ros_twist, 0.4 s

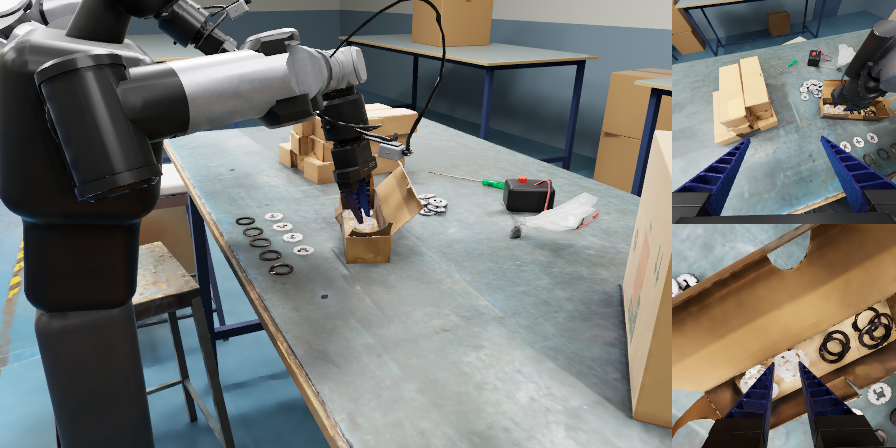R 460 37 23, 21 -22 -95, -72 -69 1, 36. L 340 323 258, 78 -21 -59, -26 -97 -1, 103. Camera -2 -926 439, 36 86 -38, 92 -39 -1

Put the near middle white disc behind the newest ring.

right_twist: {linear: {x: -0.003, y: -0.002, z: 0.104}, angular: {x: 0.00, y: 0.00, z: 0.01}}
right_gripper: {position: 0.029}
left_twist: {linear: {x: 0.000, y: 0.000, z: 0.000}, angular: {x: 0.00, y: 0.00, z: 0.00}}
left_gripper: {position: 0.103}
